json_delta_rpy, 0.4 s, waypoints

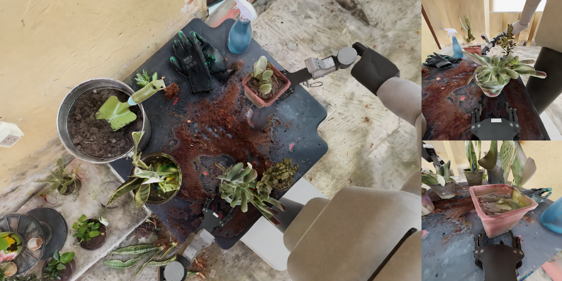R 360 -325 24, 49 79 -36, 86 -52 1, 70. L 236 126 29, 3 -91 -41, -100 -3 1, 70. Camera 341 63 944, 8 -9 -99, -76 -64 0

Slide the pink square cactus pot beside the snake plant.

{"right": {"position": {"x": 18.0, "y": 63.3, "z": 1.0}, "rotation": {"roll": 0.3, "pitch": -0.2, "yaw": 2.0}}, "left": {"position": {"x": -0.1, "y": -0.1, "z": -0.1}, "grip": 1.00}}
